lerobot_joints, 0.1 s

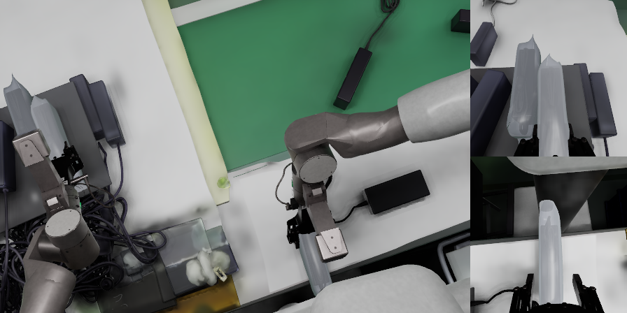R joints 99 22 -126 -105 24 -20 61, 188 -49 67, -49 5 -87, 11 99 0, 53. L joints -102 80 125 -115 -104 9 37, 507 371 146, 79 4 -62, 5 -100 0, 32. Camera 141 131 1255, 21 -7 -97, -33 -94 0
{"right_j1.pos": 99.0, "right_j2.pos": 21.7, "right_j3.pos": -126.4, "right_j4.pos": -105.3, "right_j5.pos": 24.4, "right_j6.pos": -20.0, "right_j7.pos": 61.4, "right_grip.pos": 76, "left_j1.pos": -101.6, "left_j2.pos": 79.8, "left_j3.pos": 125.0, "left_j4.pos": -115.2, "left_j5.pos": -104.2, "left_j6.pos": 9.5, "left_j7.pos": 36.5, "left_grip.pos": 46}

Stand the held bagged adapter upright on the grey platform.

{"right_j1.pos": 99.0, "right_j2.pos": 21.7, "right_j3.pos": -126.4, "right_j4.pos": -105.4, "right_j5.pos": 24.3, "right_j6.pos": -20.0, "right_j7.pos": 61.4, "right_grip.pos": 77, "left_j1.pos": -101.6, "left_j2.pos": 79.8, "left_j3.pos": 125.0, "left_j4.pos": -115.2, "left_j5.pos": -104.2, "left_j6.pos": 9.5, "left_j7.pos": 36.5, "left_grip.pos": 0}
